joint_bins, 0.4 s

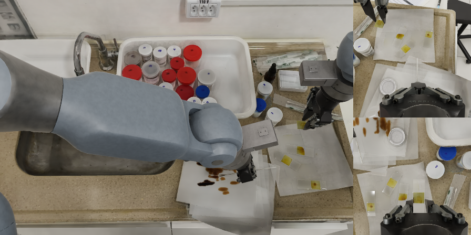R joints -107 -40 62 96 40 -27 -61, 458 -327 88, 0 0 -100, 100 -7 0, 24. L joints 119 84 -89 -108 -120 32 -6, 338 -179 86, 6 -42 -91, -99 -14 0, 1. Camera 121 6 836, 43 -1 -90, -1 -100 0

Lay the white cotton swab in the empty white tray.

131 126 123 128 132 131 131 40 115 104 140 107 125 120 125 0
